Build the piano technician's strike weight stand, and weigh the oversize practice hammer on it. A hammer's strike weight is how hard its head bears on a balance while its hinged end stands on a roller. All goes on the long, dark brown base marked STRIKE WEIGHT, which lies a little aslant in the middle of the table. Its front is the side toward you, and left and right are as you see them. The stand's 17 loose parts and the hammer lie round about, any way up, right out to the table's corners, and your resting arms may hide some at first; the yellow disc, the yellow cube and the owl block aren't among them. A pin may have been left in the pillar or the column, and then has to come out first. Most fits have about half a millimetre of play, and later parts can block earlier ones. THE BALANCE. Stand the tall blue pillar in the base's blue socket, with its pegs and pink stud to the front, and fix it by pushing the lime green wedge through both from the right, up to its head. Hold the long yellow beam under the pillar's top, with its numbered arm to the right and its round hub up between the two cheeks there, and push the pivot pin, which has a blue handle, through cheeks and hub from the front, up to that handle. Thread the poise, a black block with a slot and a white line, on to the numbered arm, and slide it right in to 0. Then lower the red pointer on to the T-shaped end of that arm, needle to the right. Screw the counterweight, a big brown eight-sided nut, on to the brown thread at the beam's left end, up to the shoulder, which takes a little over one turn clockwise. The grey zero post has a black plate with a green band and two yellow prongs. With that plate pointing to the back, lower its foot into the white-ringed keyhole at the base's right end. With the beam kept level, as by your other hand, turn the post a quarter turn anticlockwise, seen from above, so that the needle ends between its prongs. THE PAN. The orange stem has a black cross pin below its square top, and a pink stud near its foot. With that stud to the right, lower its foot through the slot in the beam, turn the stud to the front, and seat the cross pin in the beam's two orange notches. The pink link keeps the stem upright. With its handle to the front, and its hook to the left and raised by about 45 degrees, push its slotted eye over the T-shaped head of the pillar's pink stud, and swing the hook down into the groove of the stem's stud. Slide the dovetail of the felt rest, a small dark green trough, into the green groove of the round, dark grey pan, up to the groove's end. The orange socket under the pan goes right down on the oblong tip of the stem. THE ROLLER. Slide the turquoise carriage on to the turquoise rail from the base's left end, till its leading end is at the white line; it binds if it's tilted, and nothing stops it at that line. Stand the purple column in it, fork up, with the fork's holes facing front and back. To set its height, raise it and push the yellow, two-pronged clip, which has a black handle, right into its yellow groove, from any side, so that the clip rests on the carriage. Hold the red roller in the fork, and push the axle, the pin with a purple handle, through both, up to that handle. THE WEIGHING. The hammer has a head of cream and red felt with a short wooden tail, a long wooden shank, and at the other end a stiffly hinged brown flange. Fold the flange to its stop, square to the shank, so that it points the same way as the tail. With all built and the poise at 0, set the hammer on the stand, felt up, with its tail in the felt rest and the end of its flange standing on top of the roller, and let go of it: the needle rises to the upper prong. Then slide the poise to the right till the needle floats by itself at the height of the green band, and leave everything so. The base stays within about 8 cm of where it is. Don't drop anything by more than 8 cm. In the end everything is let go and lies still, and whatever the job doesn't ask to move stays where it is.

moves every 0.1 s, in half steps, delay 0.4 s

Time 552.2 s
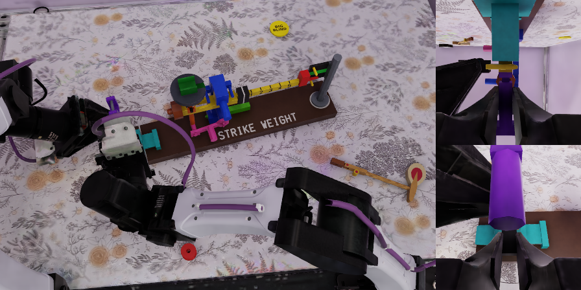C565 R456678336472520594596503528016 L454674341568571517474502596014

hold
hold
hold
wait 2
R500500502500498500514
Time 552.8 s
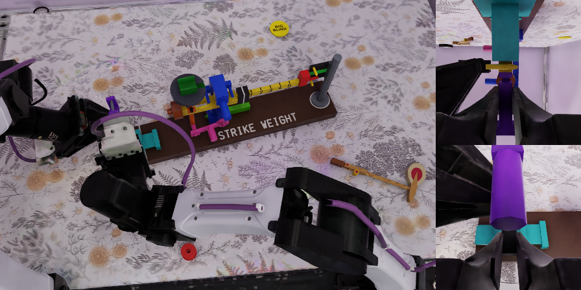C565 R455678336472520594596502528016 L454674341568571517474502596014

R500500502500498500513
R500500502500498502512
R505504494
R504508482
R504510482501500492500
R505508486501500494500
R507508489501500494500
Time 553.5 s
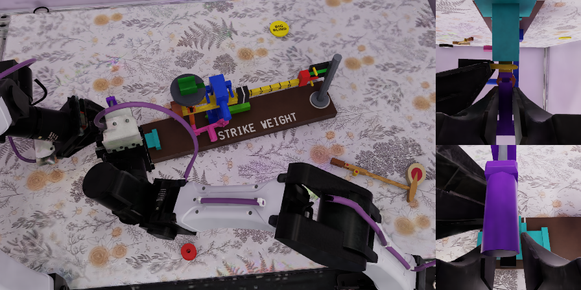C565 R455677339470520593596506529028 L454674341568571517474502596014

R509508491501502494500
R510508497501504494500
R510508499501504494500
R510508499
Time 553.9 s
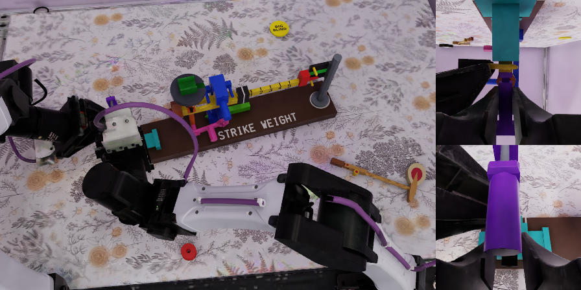C565 R454677338470520593595506530028 L454674341568571517474502596014

R510508501
R508506503
R504504502
hold
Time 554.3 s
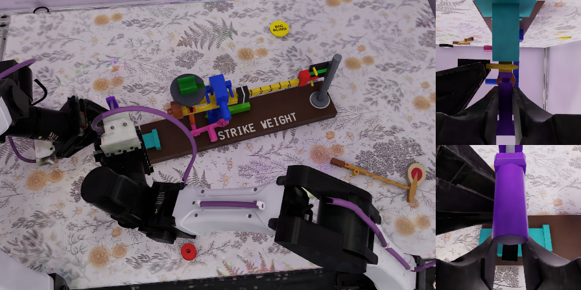C565 R454677337470520593595504530028 L454674341568571517474502596014

hold
hold
L498504500
L496508500
